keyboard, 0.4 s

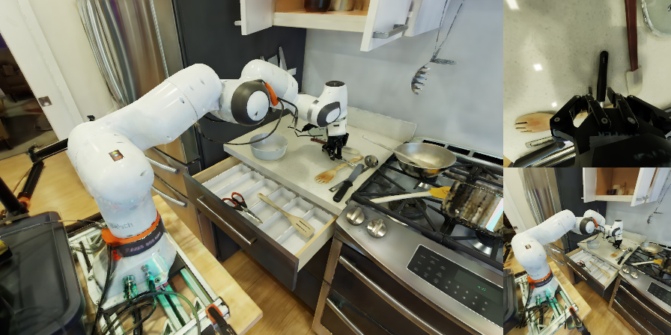R 361 606 941, 20 97 12, 81 -23 53, 40. Camera 627, -2 58 82, 100 3 0

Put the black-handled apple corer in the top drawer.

> x3
